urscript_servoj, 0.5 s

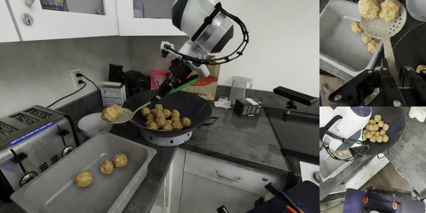R joints 18 0 -15 -134 55 129 83, 517 151 253, 10 65 -75, 88 -41 -24, 17. Camera 47 362 492, 80 -39 -46, -44 -90 1
servoj([0.3127, 0.0075, -0.2661, -2.3424, 0.9524, 2.2522, 1.4505])
rq_move(205)

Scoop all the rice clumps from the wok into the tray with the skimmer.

servoj([0.3797, 0.1205, -0.1927, -2.2740, 0.8978, 2.1707, 1.3562])
rq_move(255)
